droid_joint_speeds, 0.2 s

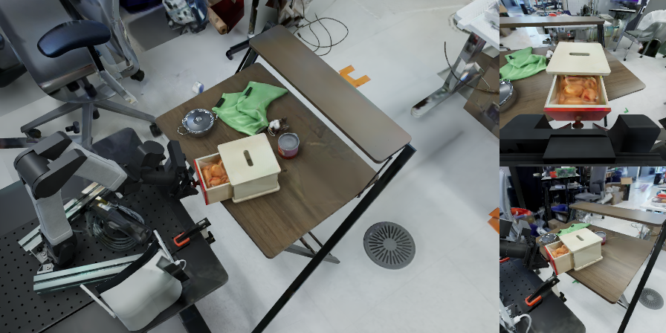R joints 12 101 35 32 22 12, 397 28 56, 83 -21 -52, -22 -97 3, 43. Camera 176 -666 1277, 28 46 -84, 86 -52 0

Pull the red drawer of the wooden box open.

[0.10, -0.70, -0.05, -0.68, 0.08, 0.05, 0.42]
